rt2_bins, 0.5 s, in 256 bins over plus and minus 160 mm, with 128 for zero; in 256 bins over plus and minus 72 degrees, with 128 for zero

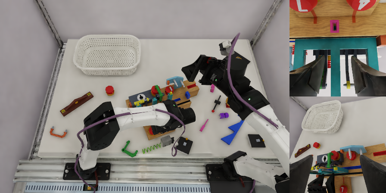R 314 -128 315, 86 44 -27, 29 -84 -47, 91. L 239 12 108, 47 21 -86, -37 93 2, 50. Camera -182 46 958, 50 1 -86, 1 -100 -1

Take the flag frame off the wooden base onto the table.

0 128 128 128 128 128 128 0 129 129 128 128 128 127 114
